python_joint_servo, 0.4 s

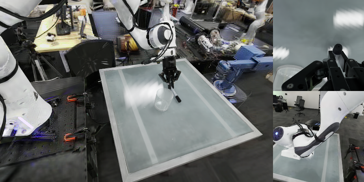R joints 32 58 -22 -83 -20 126 120, 680 51 20, 1 -58 -82, 100 0 1, 15. Camera 290 -429 548, 25 66 -71, 96 -29 7
arm.servo_j([0.552, 1.009, -0.389, -1.446, -0.344, 2.199, 2.087])
arm.gripper.move(0.015)

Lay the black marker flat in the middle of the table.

arm.servo_j([0.548, 0.999, -0.384, -1.459, -0.345, 2.204, 2.076])
arm.gripper.move(0.042)
